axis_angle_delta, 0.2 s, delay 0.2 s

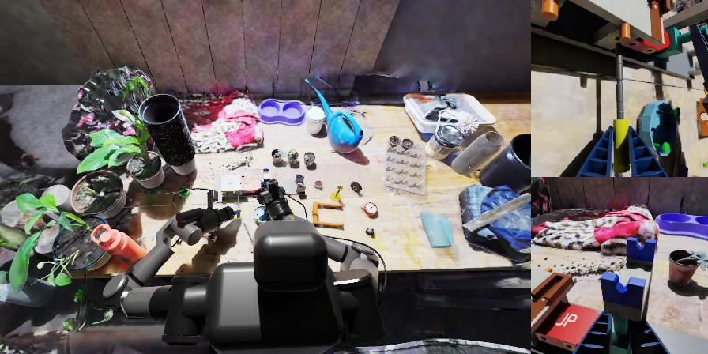R 519 9 77, 91 33 -26, 34 -94 -1, 14. L 393 128 40, 51 -60 -62, 1 -71 70, 14. Camera -89 27 1154, 51 -2 -86, -3 -100 1

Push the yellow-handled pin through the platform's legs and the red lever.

right position: 0.6 0.1 0.3; rotation: -0.17 -0.98 -0.14 0.4; gripper: 0.0
left rotation: 0.54 0.84 -0.03 0.1; gripper: 0.0
